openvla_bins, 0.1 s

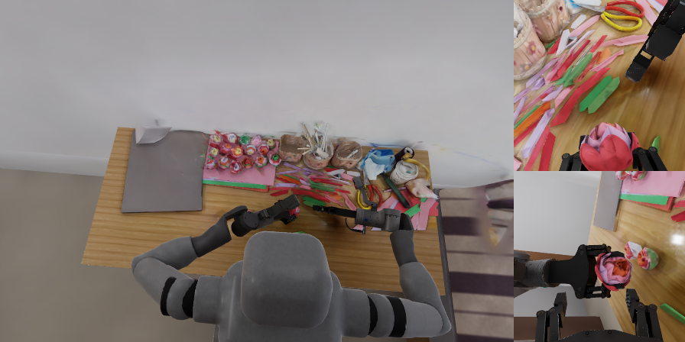R 214 134 1184, -97 -14 22, 20 15 97, 64. L 135 143 1230, 70 -10 71, 43 85 -30, 39. Camera 1328, 1 -37 -93

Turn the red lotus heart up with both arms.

122 125 128 124 119 132 225 125 123 123 131 132 127 131
